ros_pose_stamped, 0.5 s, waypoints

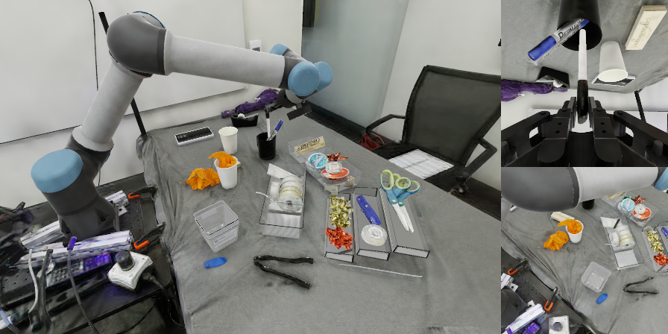R 707 80 241, -16 80 -58, -98 -19 0, 15. Camera 245 -734 616, 33 75 -57, 89 -44 -7
pose: {position: {x: 0.7066, y: 0.0801, z: 0.2413}, orientation: {x: -0.686, y: 0.565, z: 0.355, w: 0.289}}
gripper: {position: 0.0148}

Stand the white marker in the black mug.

pose: {position: {x: 0.7079, y: 0.0735, z: 0.1660}, orientation: {x: -0.676, y: 0.560, z: 0.368, w: 0.305}}
gripper: {position: 0.0000}
